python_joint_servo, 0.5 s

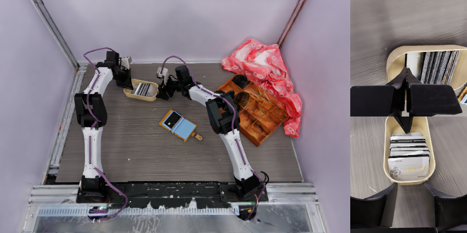R joints 26 144 109 2 -43 -23, 512 68 43, 25 89 -39, 96 -27 -1, 50. L joints -3 146 130 -48 18 1, 557 222 29, 40 -34 -85, -20 -94 28, 0. Camera -158 -29 966, 49 1 -87, -1 -100 -2
right.servo_j([0.460, 2.506, 1.906, 0.029, -0.750, -0.405])
right.gripper.move(0.050)
left.servo_j([-0.057, 2.545, 2.269, -0.844, 0.321, 0.011])
left.gripper.move(0.000)

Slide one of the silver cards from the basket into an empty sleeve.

left.servo_j([-0.056, 2.525, 2.264, -0.828, 0.322, 0.000])
